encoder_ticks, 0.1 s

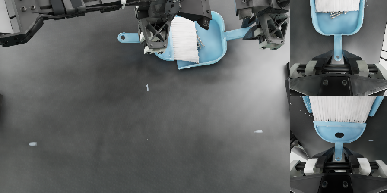R joints 18 44 -30 5 89 12, -161 1 51, 0 -24 -97, 100 8 -2, 24. L joints -48 -9 54 23 35 -66, -165 260 40, 0 -30 -95, -100 -1 0, 24. Camera 170 -9 743, -25 1 -97, 5 100 0
2253,2547,1711,2107,3058,2183,24,1498,1945,2667,2305,2450,1295,24

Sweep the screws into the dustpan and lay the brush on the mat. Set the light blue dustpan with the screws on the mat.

2244,2530,1708,2109,3074,2179,0,1497,1944,2664,2308,2448,1299,0
